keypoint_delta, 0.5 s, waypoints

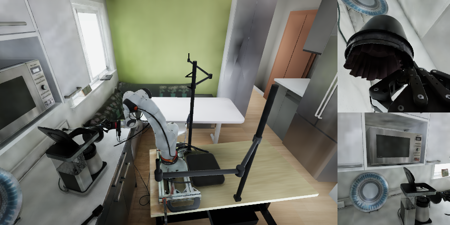R -604 788 1126, -82 -25 -51, 3 -92 40, 3. Camera 976, 0 50 87, 100 0 0

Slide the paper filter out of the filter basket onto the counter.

R510500495504442526512454526
